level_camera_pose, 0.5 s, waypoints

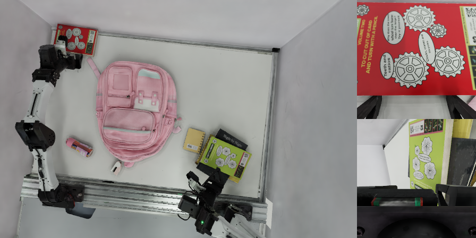R 147 1023 -191, 35 58 73, -23 81 -53, 66. L -535 1160 363, 9 80 60, 99 0 -15, 91. Camera 1174, -1 100 4, 100 1 0
R537756202535558573477581447066 L366790341509580560599500485091

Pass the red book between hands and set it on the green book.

R537756202535558573476581447066 L370790343507578562599500488091
